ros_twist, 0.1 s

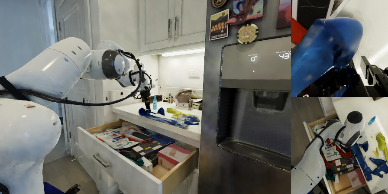R 812 46 27, 16 -16 -97, 91 40 9, 18. Camera -112 -374 293, 89 43 -16, 44 -90 0

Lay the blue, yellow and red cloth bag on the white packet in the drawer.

twist: {linear: {x: 0.000, y: 0.000, z: 0.000}, angular: {x: 0.02, y: 0.00, z: -0.04}}
gripper: {position: 0.000}
